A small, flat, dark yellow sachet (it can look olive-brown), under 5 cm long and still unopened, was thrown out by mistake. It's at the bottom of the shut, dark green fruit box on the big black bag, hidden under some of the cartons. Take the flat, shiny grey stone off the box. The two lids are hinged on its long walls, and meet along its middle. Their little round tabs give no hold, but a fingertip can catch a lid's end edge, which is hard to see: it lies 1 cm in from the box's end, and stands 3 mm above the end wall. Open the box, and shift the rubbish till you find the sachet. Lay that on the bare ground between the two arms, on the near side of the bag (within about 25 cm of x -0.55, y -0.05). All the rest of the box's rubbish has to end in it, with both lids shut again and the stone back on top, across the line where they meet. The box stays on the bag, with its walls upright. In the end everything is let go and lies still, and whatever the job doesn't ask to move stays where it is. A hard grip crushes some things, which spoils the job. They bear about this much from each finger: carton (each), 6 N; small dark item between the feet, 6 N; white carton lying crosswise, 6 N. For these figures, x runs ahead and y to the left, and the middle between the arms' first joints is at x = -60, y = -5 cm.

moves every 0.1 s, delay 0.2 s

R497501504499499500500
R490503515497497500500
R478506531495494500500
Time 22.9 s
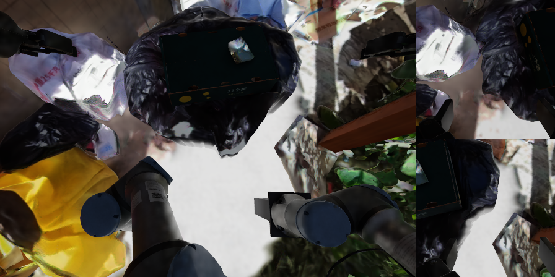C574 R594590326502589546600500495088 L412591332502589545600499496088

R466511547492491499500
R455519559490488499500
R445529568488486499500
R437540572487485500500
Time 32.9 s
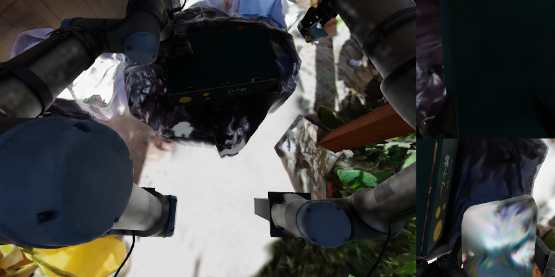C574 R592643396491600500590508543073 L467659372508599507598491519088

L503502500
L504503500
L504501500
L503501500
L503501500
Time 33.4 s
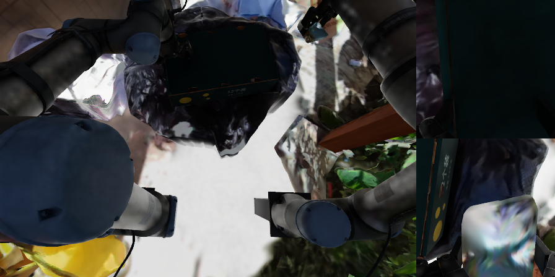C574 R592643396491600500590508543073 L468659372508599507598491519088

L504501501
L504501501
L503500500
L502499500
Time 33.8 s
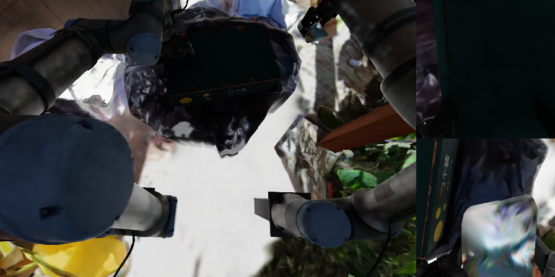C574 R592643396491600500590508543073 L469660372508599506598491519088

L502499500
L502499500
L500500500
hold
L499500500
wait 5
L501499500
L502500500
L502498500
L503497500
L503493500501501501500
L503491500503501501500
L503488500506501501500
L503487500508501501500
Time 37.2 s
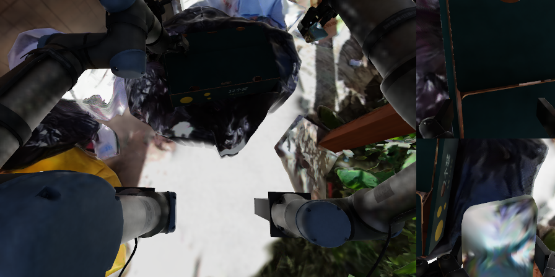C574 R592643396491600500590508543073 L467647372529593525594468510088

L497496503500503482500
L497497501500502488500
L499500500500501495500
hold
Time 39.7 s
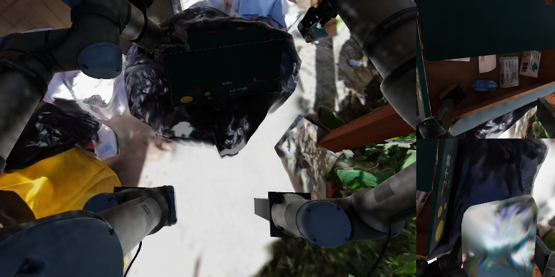C574 R592643396491600500590508543073 L476629359546586522587451510088

L504495485
L504495485
L505495484
L503497489
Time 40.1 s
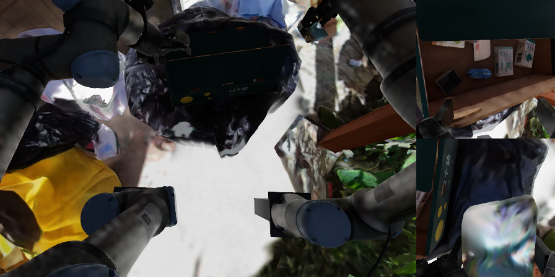C574 R592643396491600500590508543073 L478626352546586522587451510088

L503498489
L503500488
L505499484
L505499484
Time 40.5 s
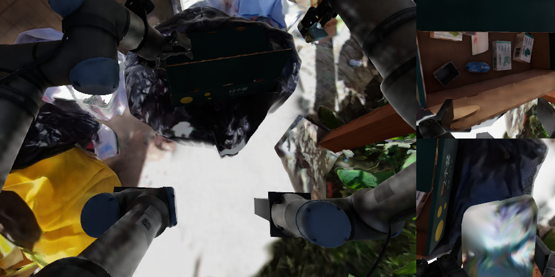C574 R592643396491600500590508543073 L479625348546586522587451510088

L505499484
L503500489
L503502489
L503503487
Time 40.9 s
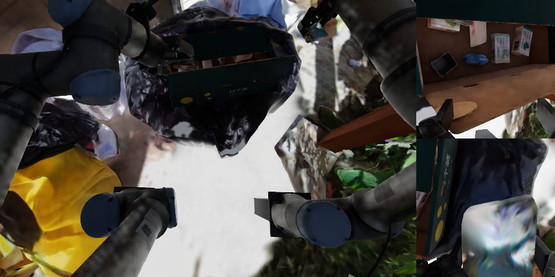C574 R592643396491600500590508543073 L481625343546586522587451510088

L504503484
L504503484
L504504484
L503503489
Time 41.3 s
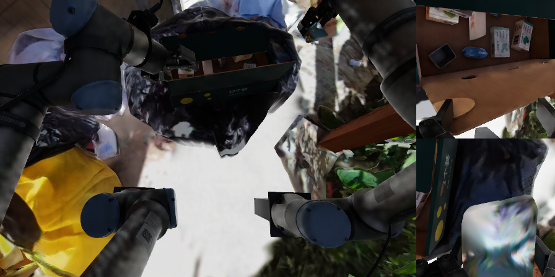C574 R592643396491600500590508543073 L482626338546586522587451510088

L503504490
L503505489
L504507486
L503507486
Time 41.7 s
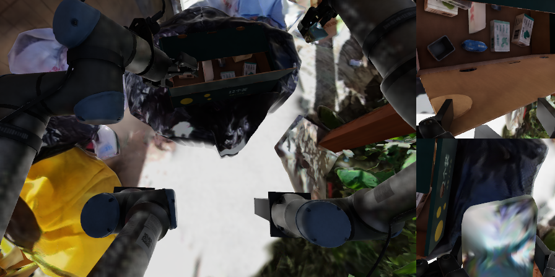C574 R592643396491600500590508543073 L483627333546586522587451510088

L503508486
L503507486
L503506488
L501495500501500501492
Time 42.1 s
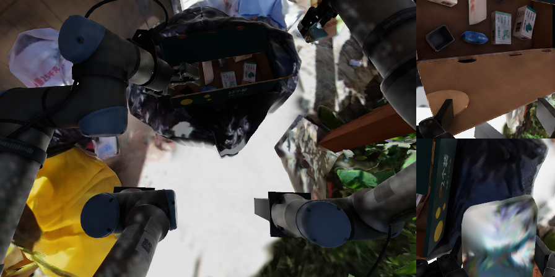C574 R592643396491600500590508543073 L484630328546586522587451510088

L499485511502500503492
L499483514503499506473
L499490509504498509480
L499494506506498510461
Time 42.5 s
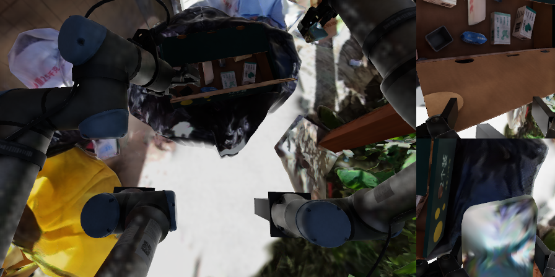C574 R592643396491600500590508543073 L484627330543587524588454509079

L499493507506498510476
L499493507506498510461
L499493507505498510476
L498493506506498511461
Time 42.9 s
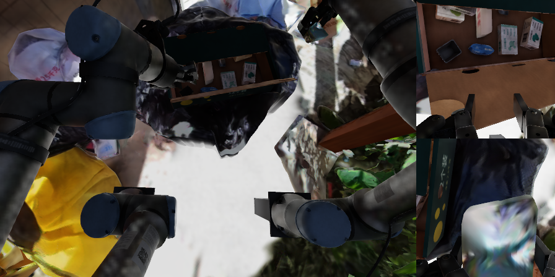C574 R592643396491600500590508543073 L484625332531590531593465509039

L499492506506498510475
L500495504504499507481
L500498503501500502495
hold
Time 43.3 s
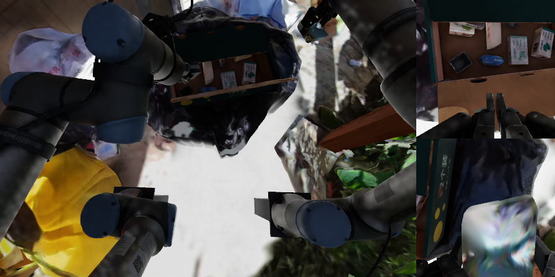C574 R592643396491600500590508543073 L483622334519591538597477509000

hold
hold
hold
L500502505500499502500
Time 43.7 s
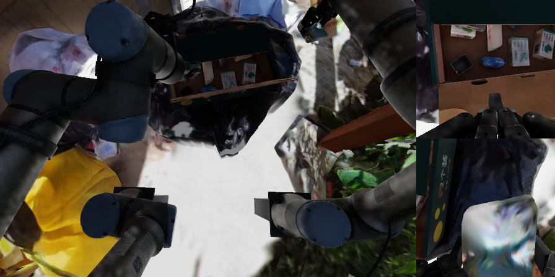C574 R592643396491600500590508543073 L483622334519591537597476509000

L502511520501498504500
L506523540502497508500
L510538556503495511500
L516549564504494514500
L520559564506493514500
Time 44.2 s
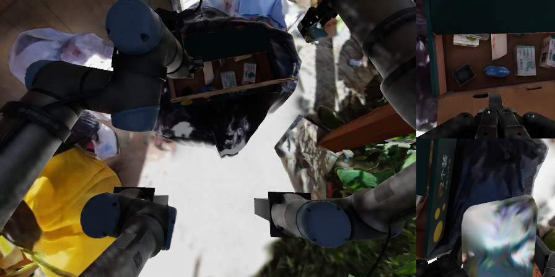C574 R592643396491600500590508543073 L485632349507591540598487513000

L524562558507494514500
L524561547507495512500
L521551534506496510500
L514535520504497506500
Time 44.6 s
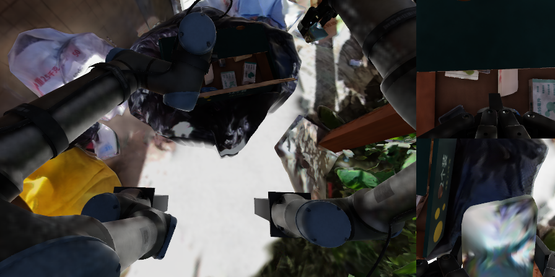C574 R592643396491600500590508543073 L492651368490588547598501519000

L507516508502498502500
L502504502
hold
hold
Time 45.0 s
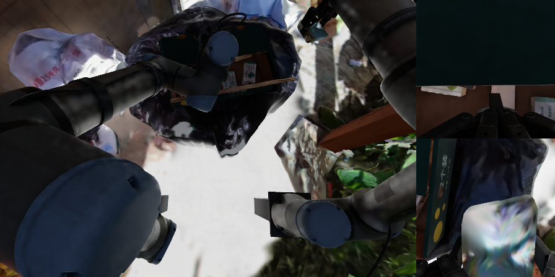C574 R592643396491600500590508543073 L496660373485585550597505522000

hold
L499505503
L497509507
L496513509500501501500
L497510509
L498506509
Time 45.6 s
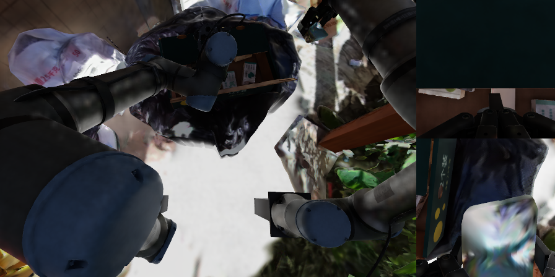C574 R592643396491600500590508543073 L495663375485585550598505521000

L498502507
L499500504
L500493502
L501486502
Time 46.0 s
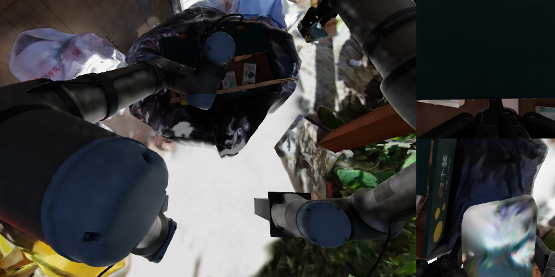C574 R592643396491600500590508543073 L494664377484585550598506521000

L501470506
L501458509
L500452515
L498454518
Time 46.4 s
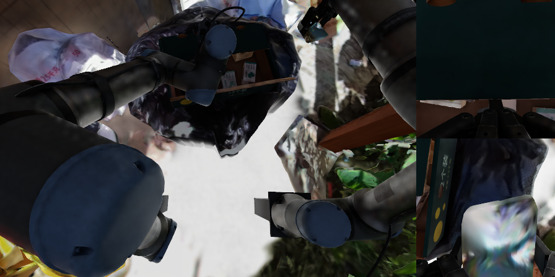C574 R592643396491600500590508543073 L495655379484585550598506521000

L497458525
L496460528
L495466533
L494472535
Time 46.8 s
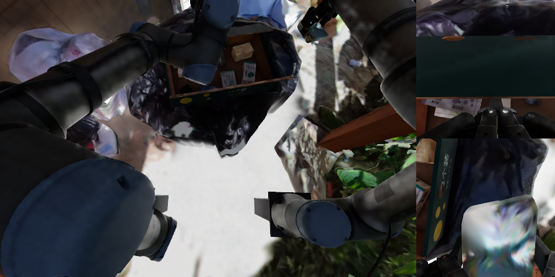C574 R592643396491600500590508543073 L494639387484585550598506521000

L495482529
L496490521
L497495515
L497495515
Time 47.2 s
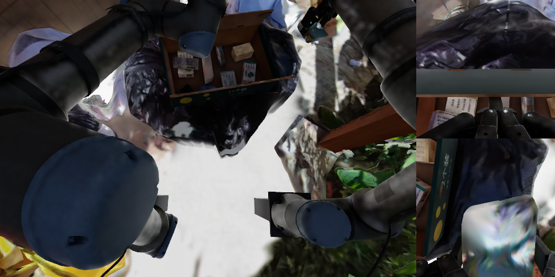C574 R592643396491600500590508543073 L492631397484585550598506521000

L497495515
L498496512
L498498512
L497499513
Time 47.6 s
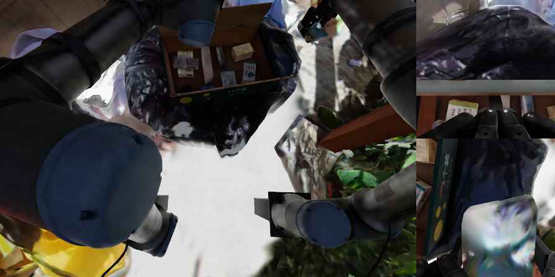C574 R592643396491600500590508543073 L491630403484585550598506521000

L496500516
L496499516
L497500515
L498500512
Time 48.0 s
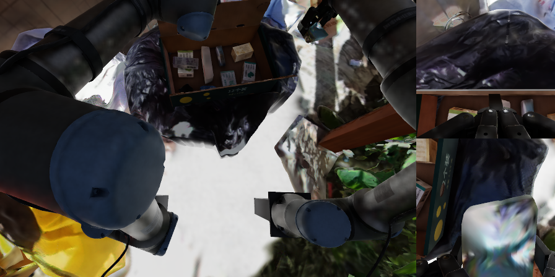C574 R592643396491600500590508543073 L490629408484585550598506521000

L498501511
L498502510
L497502510
L498502508
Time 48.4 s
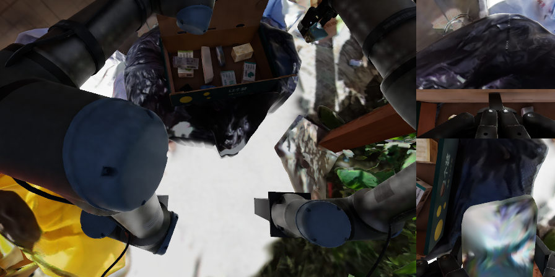C574 R592643396491600500590508543073 L489629412484585550598506521000

L498502508
L498502507
L498502506
L499501506
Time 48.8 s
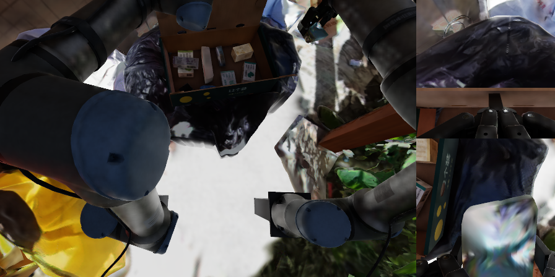C574 R592643396491600500590508543073 L488630415484585550598506521000

L499502505
L499502505
L499502504
L499501505
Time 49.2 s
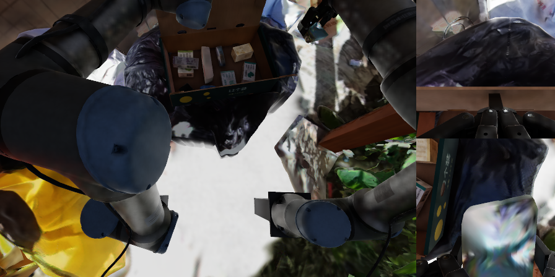C574 R592643396491600500590508543073 L488630416484585550598506521000

L499501504
L499501503
L499501503
L499501503
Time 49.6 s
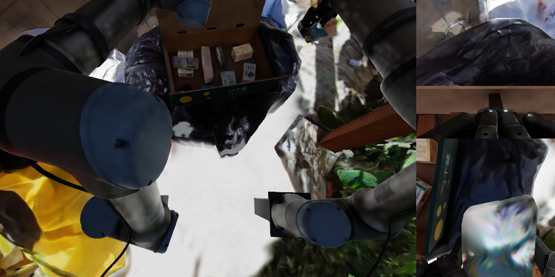C574 R592643396491600500590508543073 L488630418484585550598506521000

L499501503
L499501503
L499501503
L499501503
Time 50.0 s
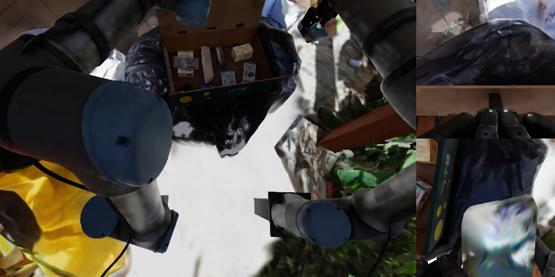C574 R592643396491600500590508543073 L488630418484585550598506521000

L499501503
L499501504
L499501503
L500501502
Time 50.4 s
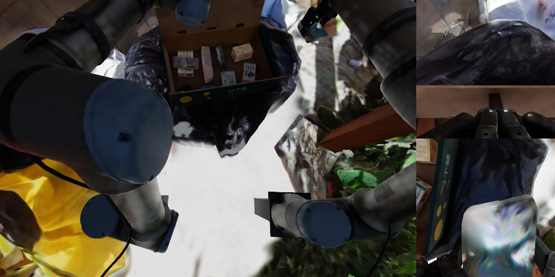C574 R592643396491600500590508543073 L487630419484585550598506521000

hold
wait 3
L490522492494503500500
L470567471483508501500
L453604447473513500500
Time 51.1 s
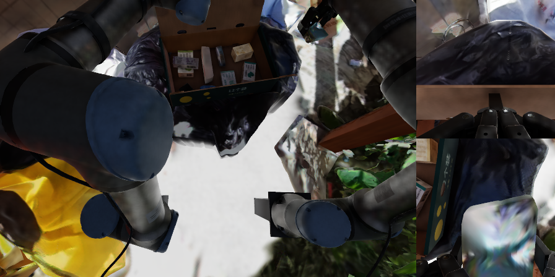C574 R592643396491600500590508543073 L487632420485586549598506520000

L459591446476512499500
L479546468488507499500
L495511491497502500500
L500498500
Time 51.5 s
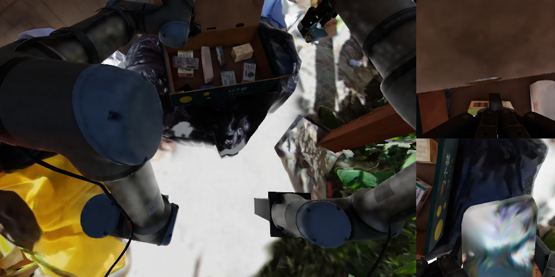C574 R592643396491600500590508543073 L473663403490596525600509504000

hold
hold
hold
L500505502501500500500
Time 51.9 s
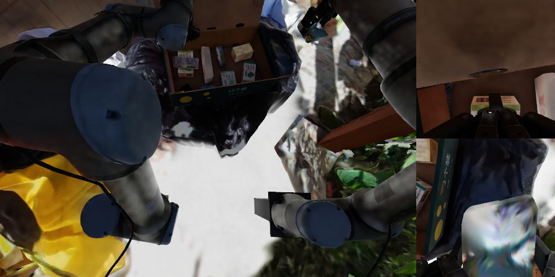C574 R592643396491600500590508543073 L473663403490596525600509504000

L500510505502500500500
L500515507503501500500
L500516507
L500512505502501500500
L499512503
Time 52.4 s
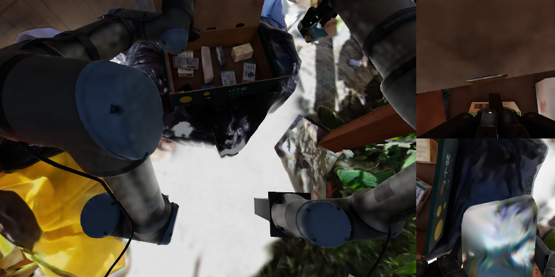C574 R592643396491600500590508543073 L474667405491595528600509504000

L498514503
L498518503501500500500
L498518503
L498512501
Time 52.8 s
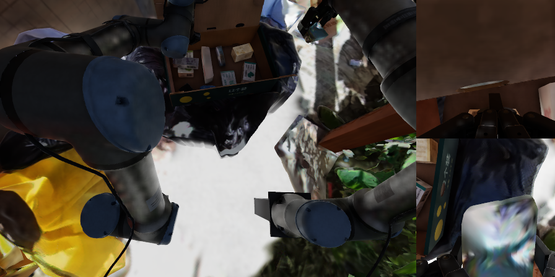C574 R592643396491600500590508543073 L473671406491595530600509504000

L498508500
L498506499498499500500
L499505494492499500500
L499503489486498500500
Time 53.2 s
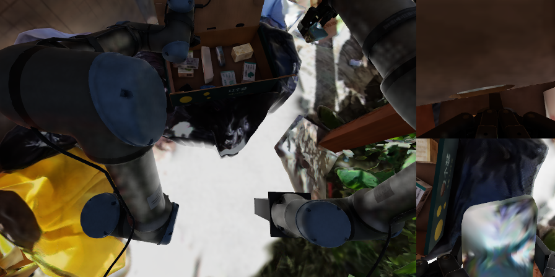C574 R592643396491600500590508543073 L473675406491595530600509504000

L500500486484499499500
L500500486484498499500
L500500489488499499500
L500500490493499500500
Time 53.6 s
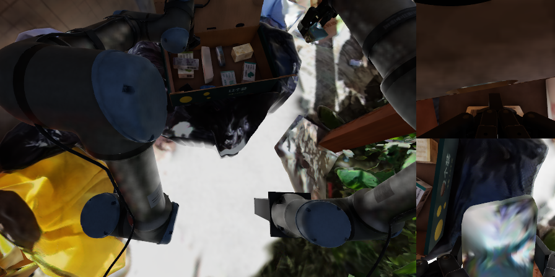C574 R592643396491600500590508543073 L473675402491599512600508504000

L500501491
L500500490
L500499491
L500499492
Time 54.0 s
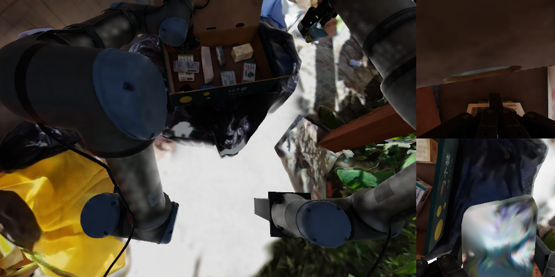C574 R592643396491600500590508543073 L473675398491599506600509504000

L500499494
L501499494
L501499495
L501499495
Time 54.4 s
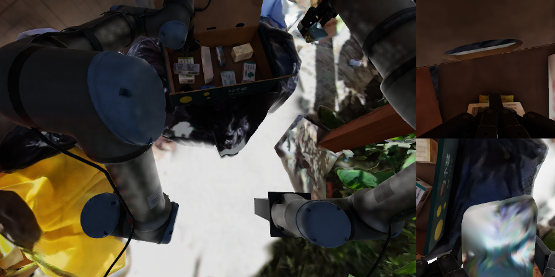C574 R592643396491600500590508543073 L473675396491599506600509504000

L500499496
L500499495
L500499496
L500499496
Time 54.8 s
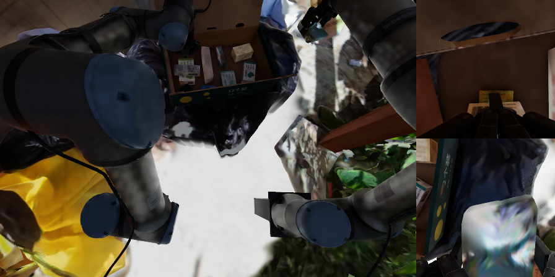C574 R592643396491600500590508543073 L473675394491599506600509504000

L500499497
L500499497
L500499498
L500499498
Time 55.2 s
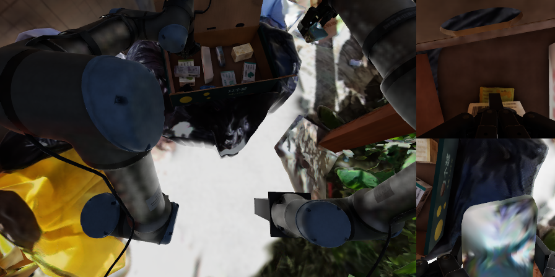C574 R592643396491600500590508543073 L473675393491599506600509504000

L500499497
L500499497499500500500
L500499497
L501499498
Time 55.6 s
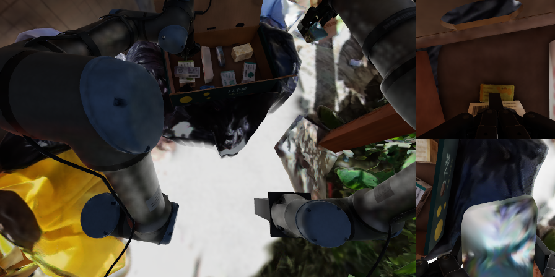C574 R592643396491600500590508543073 L473675392491599505600509504000

L501500497
L501500497
L500500498
hold
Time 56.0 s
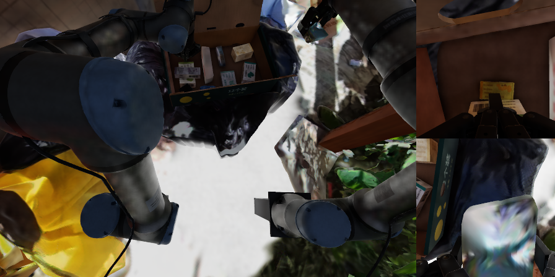C574 R592643396491600500590508543073 L473675391491599505600509504000

hold
hold
L500500500500500500520
L500501501500500500520
L501502501500500500520
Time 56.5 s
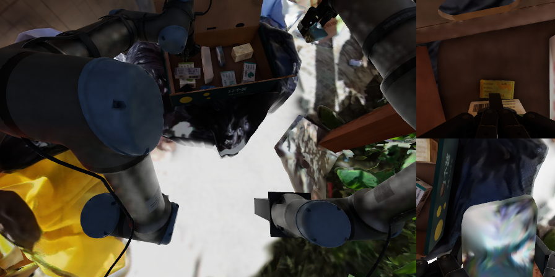C574 R592643396491600500590508543073 L473675391491599505600509504001

L500500500500500500508
hold
hold
hold
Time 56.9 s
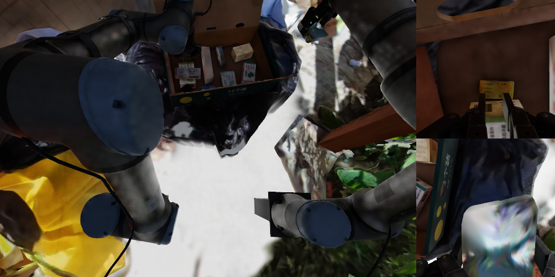C574 R592643396491600500590508543073 L474675391491599505600509504021

hold
L501502503500501500516
L501503506500502500516
L502504508500503500515
L502504507
L502505505500502500508
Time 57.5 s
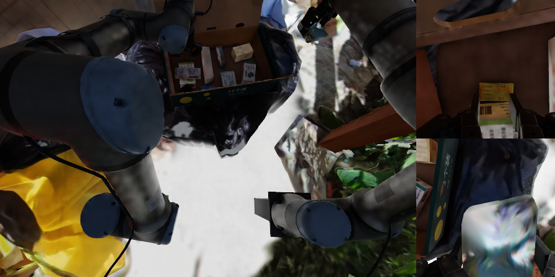C574 R592643396491600500590508543073 L474675392491599505600509502037

L501505504500501500508
L501506502500501500526
L500505502500500500519
L500505501500500500517
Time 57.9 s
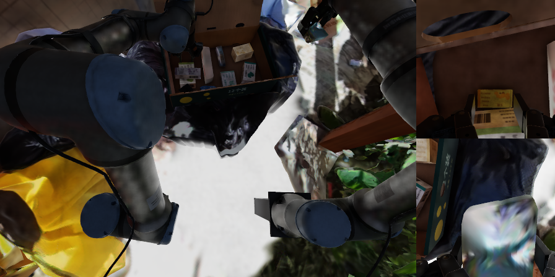C574 R592643396491600500590508543073 L474677393491599505600509501045

L500506500500500500505
L500506500
L500505500
L500504500
